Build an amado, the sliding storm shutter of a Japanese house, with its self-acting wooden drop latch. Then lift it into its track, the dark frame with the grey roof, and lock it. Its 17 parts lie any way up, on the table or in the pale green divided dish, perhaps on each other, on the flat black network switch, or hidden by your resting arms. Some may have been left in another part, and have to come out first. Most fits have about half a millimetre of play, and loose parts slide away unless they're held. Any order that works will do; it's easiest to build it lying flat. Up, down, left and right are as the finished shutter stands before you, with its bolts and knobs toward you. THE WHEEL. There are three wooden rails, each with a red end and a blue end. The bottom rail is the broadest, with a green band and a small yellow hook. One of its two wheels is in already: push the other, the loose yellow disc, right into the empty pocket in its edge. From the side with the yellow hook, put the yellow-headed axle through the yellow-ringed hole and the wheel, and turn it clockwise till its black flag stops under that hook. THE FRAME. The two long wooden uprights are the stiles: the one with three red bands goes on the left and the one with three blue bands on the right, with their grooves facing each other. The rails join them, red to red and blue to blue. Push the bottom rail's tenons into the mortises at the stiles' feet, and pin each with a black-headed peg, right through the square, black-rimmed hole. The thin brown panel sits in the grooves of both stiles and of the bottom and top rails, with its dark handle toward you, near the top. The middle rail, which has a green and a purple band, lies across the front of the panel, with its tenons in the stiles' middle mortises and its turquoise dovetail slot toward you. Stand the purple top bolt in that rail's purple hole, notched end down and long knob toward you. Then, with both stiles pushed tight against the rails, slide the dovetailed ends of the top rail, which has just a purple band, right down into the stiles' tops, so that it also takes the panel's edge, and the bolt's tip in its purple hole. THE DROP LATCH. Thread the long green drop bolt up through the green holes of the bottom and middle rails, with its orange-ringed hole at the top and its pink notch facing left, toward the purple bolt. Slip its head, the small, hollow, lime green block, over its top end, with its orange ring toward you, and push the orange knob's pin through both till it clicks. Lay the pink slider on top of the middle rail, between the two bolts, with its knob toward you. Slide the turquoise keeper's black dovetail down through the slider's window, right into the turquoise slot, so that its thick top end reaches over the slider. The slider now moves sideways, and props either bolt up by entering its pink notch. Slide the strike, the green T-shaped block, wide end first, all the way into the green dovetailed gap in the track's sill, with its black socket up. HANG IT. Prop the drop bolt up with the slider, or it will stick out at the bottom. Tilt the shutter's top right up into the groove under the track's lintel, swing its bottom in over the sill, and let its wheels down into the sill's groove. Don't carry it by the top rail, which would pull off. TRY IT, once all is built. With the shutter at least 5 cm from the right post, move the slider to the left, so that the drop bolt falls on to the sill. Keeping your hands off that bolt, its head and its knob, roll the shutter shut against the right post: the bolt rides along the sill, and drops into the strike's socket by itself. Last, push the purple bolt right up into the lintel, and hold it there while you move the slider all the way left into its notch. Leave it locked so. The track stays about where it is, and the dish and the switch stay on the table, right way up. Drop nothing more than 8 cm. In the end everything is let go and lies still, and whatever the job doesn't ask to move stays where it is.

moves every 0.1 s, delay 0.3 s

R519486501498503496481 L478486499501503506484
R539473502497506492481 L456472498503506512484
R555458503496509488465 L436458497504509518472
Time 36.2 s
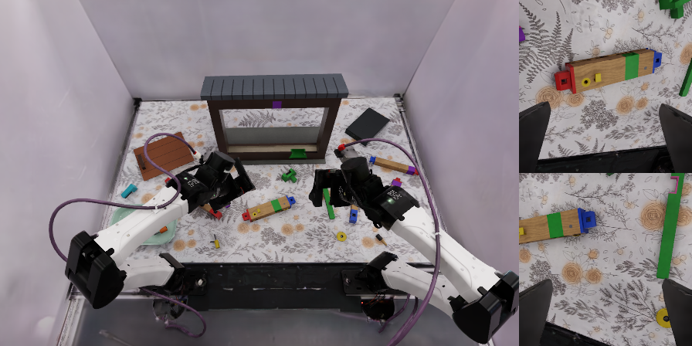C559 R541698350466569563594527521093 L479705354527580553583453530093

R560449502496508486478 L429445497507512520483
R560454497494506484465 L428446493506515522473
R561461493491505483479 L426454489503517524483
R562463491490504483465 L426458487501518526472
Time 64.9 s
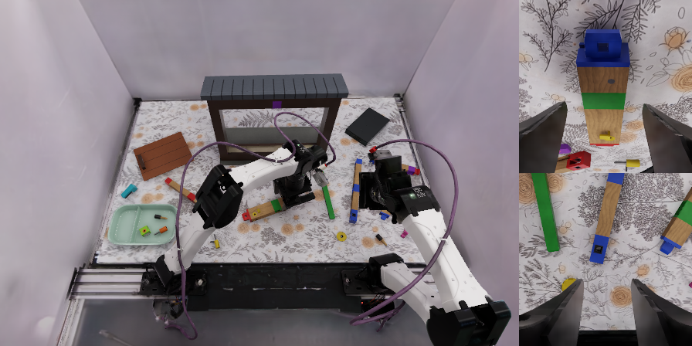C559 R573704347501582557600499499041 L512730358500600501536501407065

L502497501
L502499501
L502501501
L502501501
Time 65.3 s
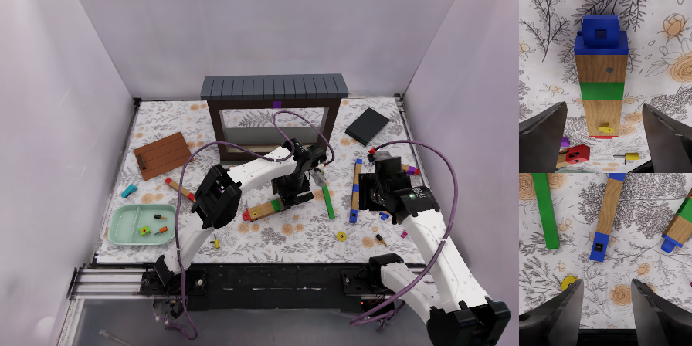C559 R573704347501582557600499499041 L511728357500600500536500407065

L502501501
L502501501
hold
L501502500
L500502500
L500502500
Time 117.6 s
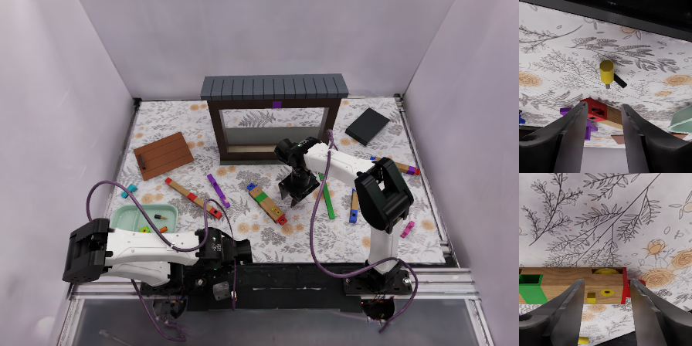C559 R518729357501600500564499423040 L460729318494597524405502470031

hold
L500505500
L500510501
L499514501
L499512501
L500510501
L501509501501500499500
L500511501
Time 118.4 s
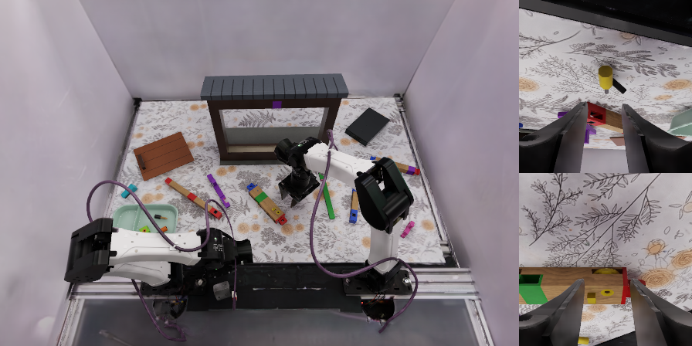C559 R518729357501600500564499423040 L459731319493597524405501469031

L499512501
L500511501500499500500
L501508501
L501505501
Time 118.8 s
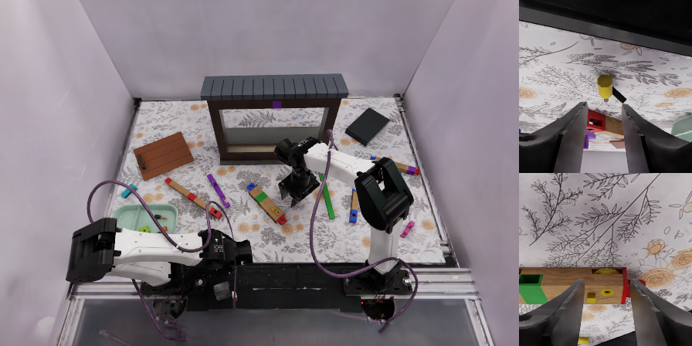C559 R518729357501600500564499423040 L459734319493597525405501469031

L500503500
L499503500
L498503500
L498503499
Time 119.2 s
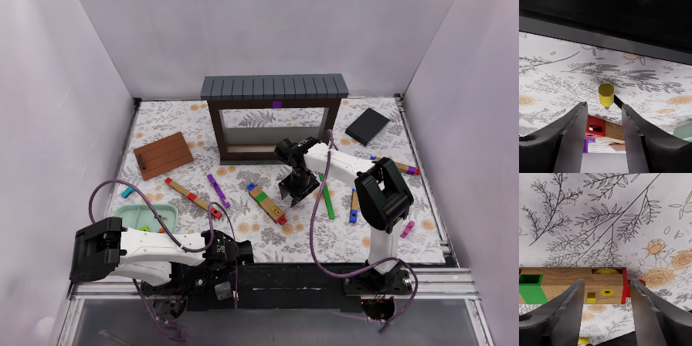C559 R518729357501600500564499423040 L460736320493597525405501468031

L498502499
hold
hold
hold
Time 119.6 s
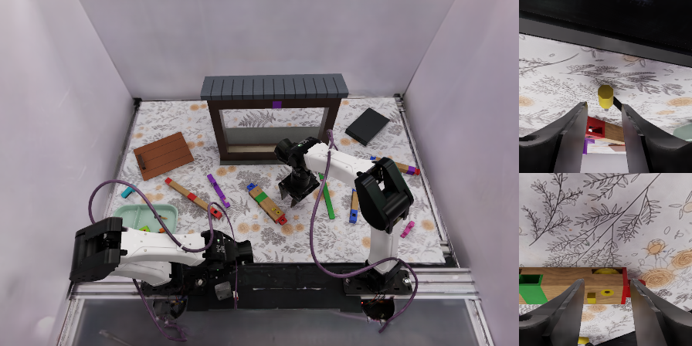C559 R518729357501600500564499423040 L459736320492597525405501468031

L500503500
L501506500
L501506500
L501507501
L501507501
L501506501
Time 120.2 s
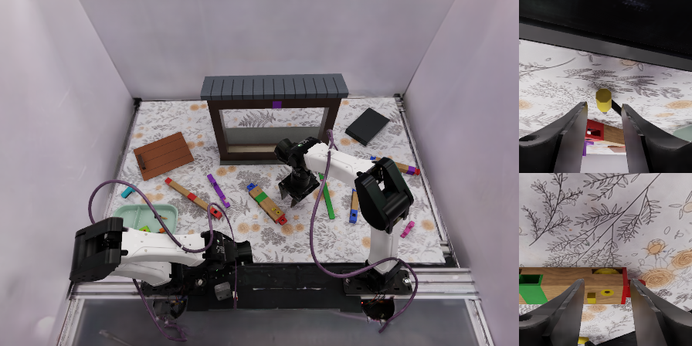C559 R518729357501600500564499423040 L459737319492597525405501468031

L501504501
L502502501
hold
hold
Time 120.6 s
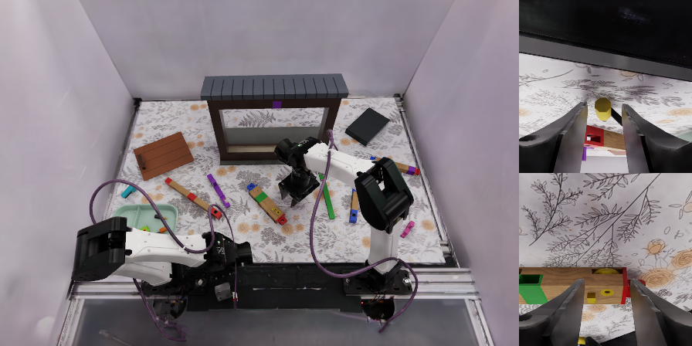C559 R518729357501600500564499423040 L459739320493597525405501468031

hold
hold
hold
L500500500500499500469
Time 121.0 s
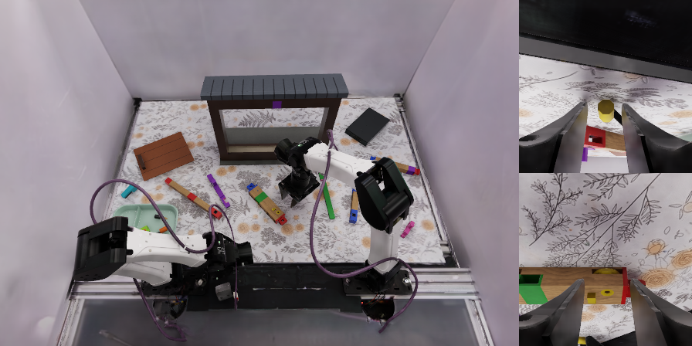C559 R518729357501600500564499423040 L460739320493597525405501468031

L500500500500499500469
L500500500500499500480
L500499500500499499489
L500499500500500499489
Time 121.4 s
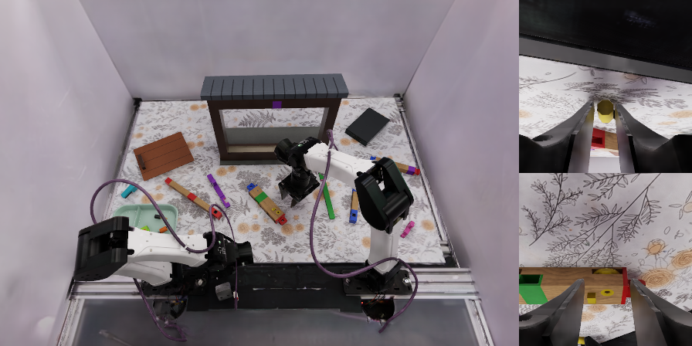C559 R518729357501600500564499423040 L459739320493597525405501468016

L500499500500500499489
hold
hold
hold
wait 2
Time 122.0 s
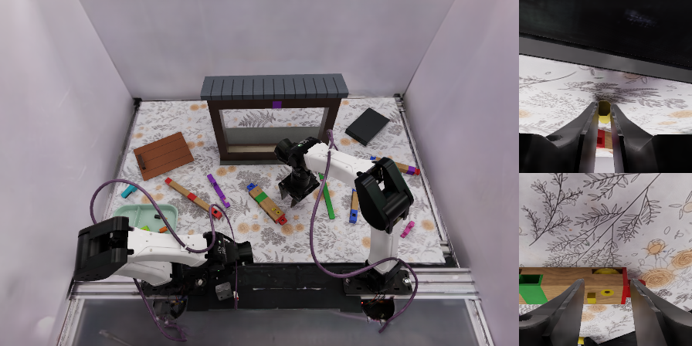C559 R518729357501600500564499423040 L459739320493597525405501468012

hold
hold
R522491498506491503500 L500492500
R544481497512482505500 L500483500
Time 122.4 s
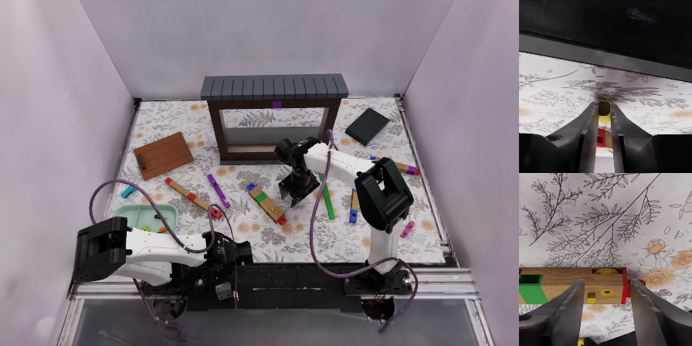C559 R518729357501600500564499423040 L459739320493597525405502468012

R563472496518473505500 L500474500
R567463502524468505500 L502467500
R543475506519473502500 L503473500
R521491505511480499500 L500483500
R503504506504487498500 L497492499
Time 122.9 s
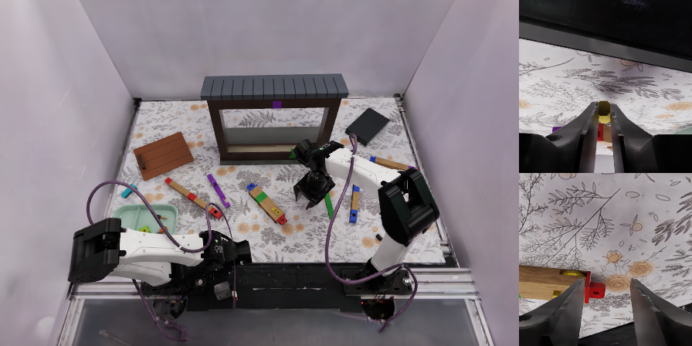C559 R532724354496600508572508431040 L459736320494597525405503468012

R498510504500491498500 L498494500
R498510503500494498500 L501494500
R498510502499495498500 L502494500
R498509502499497499500 L503495500
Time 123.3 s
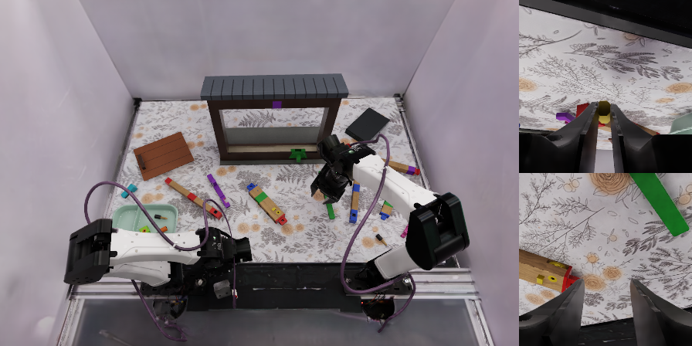C559 R541717356492597521581519444040 L459732320494597525405502468012

R498505501 L503497500
R498502501
hold
hold
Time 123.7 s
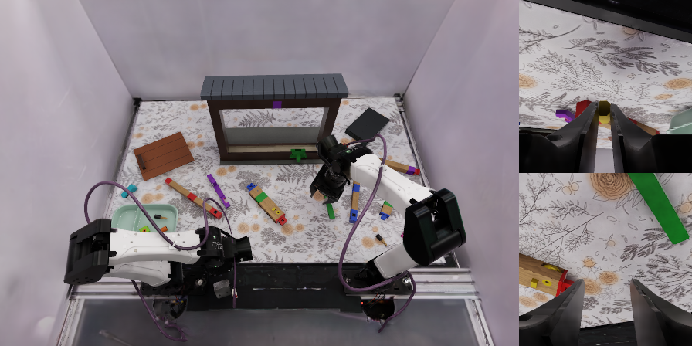C559 R541720356492598520584517448040 L460730320494597525405502467012

hold
hold
L514488507496487487490
L526477515492474474490
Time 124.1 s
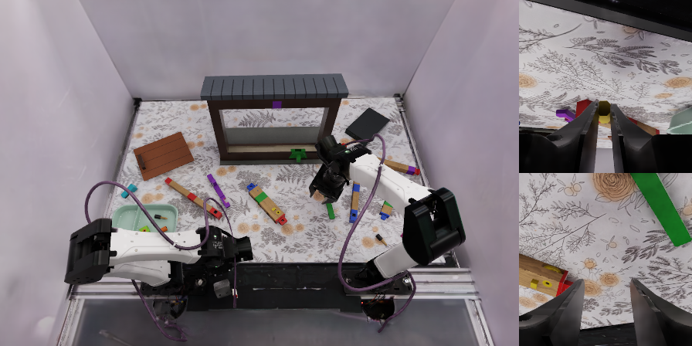C559 R540720356492598520584517448040 L459730320493597525405501468012

L539468522487462463490
L546466523485458456490
L551471520481459453490
L555474520480460451490
L561475521478462448490
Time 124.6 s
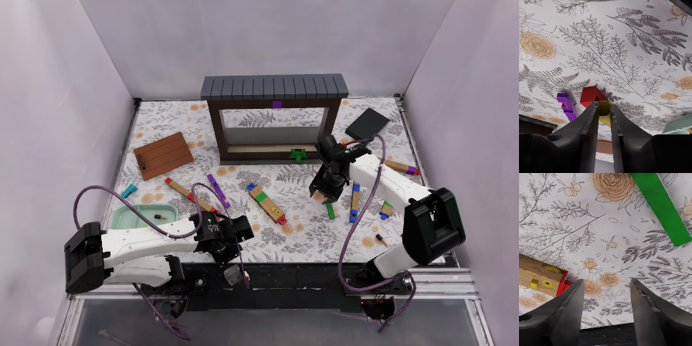C559 R540720356492598520584517448040 L465724326507598519418516445012

L567474524478464444490
L574475528477467441490
L577478531477469438490
L577487531477476439490
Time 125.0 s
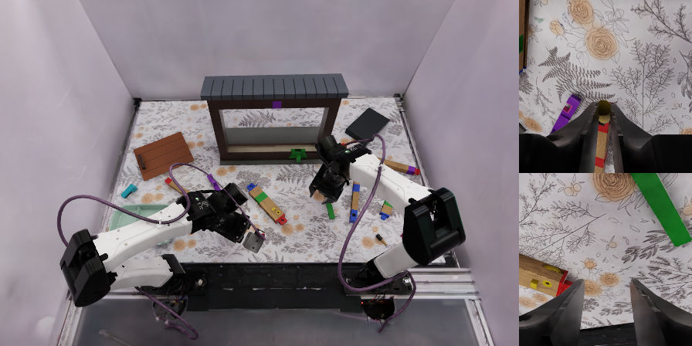C559 R540720356492598520584517448040 L475718333539591512458530414012

L575490531478481439490
L570486530484487445490
L564482530489491448490
L549486523495494458490
